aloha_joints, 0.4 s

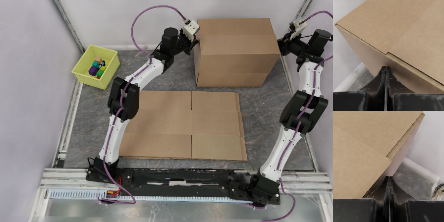R joints -18 139 127 -8 -54 -23, 642 -375 213, 77 60 -19, 63 -77 11, 0. L joints -24 135 117 10 19 11, 611 -16 221, 73 -67 -13, -69 -71 -15, 0. Camera -166 -6 977, 46 10 -88, 13 -99 -4
[-0.416, 2.359, 2.047, 0.179, 0.327, 0.197, 0.00, -0.314, 2.418, 2.221, -0.147, -0.940, -0.405, 0.00]

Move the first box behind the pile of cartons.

[-0.448, 2.326, 1.990, 0.243, 0.355, 0.192, 0.00, -0.296, 2.376, 2.189, -0.152, -1.011, -0.413, 0.00]
